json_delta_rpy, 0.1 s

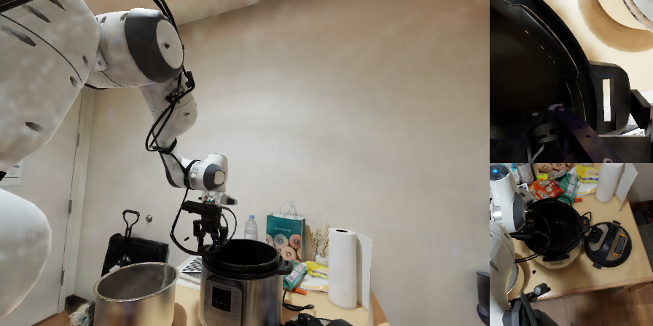R 610 95 220, 1 8 -100, 9 99 8, 59. Camera -31 -299 487, 92 38 8, 37 -93 4

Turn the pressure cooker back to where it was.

{"arm": {"position": {"x": 0.3, "y": 0.5, "z": -1.1}, "rotation": {"roll": -0.2, "pitch": 0.0, "yaw": 1.1}, "grip": 0.19}}
